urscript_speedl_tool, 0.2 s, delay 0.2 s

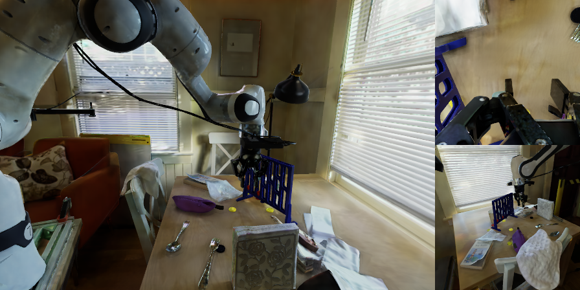R 120 310 716, 0 99 -10, -98 -2 -22, 48. Camera 484, 0 22 97, 100 -1 0

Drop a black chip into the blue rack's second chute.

speedl(in_tool([0.071, 0.030, 0.083, 0.17, 0.41, -0.55]), a=5)
rq_move(117)
